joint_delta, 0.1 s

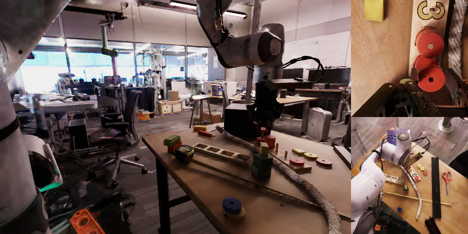R joints -3 39 0 -85 -1 124 -64, 717 -37 77, 0 0 -100, -87 49 0, 35. Camera 69 -308 265, 62 75 -22, 77 -64 -3

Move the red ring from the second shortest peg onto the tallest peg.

R500493500488500500500490
